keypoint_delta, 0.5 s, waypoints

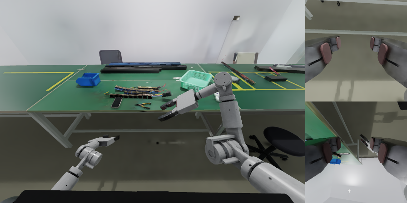R 66 582 565, -73 67 15, -20 0 -98, 101. L -401 935 580, 3 75 67, 100 -2 -2, 102. Base. Camera 683, 0 63 77, 100 0 0

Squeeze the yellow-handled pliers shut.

R500500500500500500500500500 L500500500 B524506500
